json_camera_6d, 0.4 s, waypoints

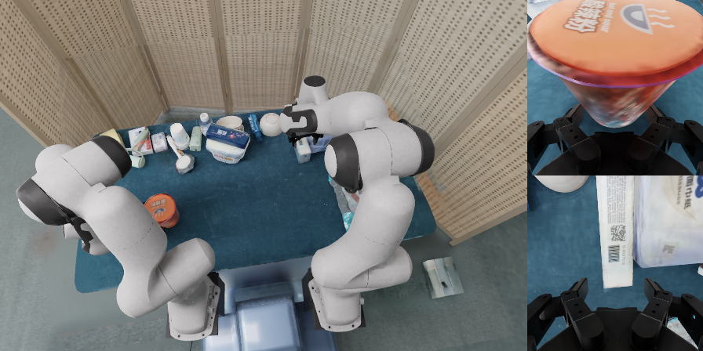R 167 -132 1253, 2 52 85, 98 -16 8, 75. L -406 172 1211, 72 2 69, 39 82 -42, 85. Camera 1173, 0 -46 -89
{"right": {"position": [0.167, -0.132, 1.253], "rotation": [-0.177, -0.839, 0.514, 0.984, -0.159, 0.079], "gripper": 0.075}, "left": {"position": [-0.406, 0.172, 1.211], "rotation": [0.575, -0.576, -0.581, 0.391, 0.817, -0.423], "gripper": 0.085}}

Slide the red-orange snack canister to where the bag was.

{"right": {"position": [0.169, -0.124, 1.263], "rotation": [-0.213, -0.846, 0.488, 0.977, -0.188, 0.101], "gripper": 0.074}, "left": {"position": [-0.405, 0.172, 1.209], "rotation": [0.571, -0.574, -0.587, 0.389, 0.819, -0.422], "gripper": 0.085}}
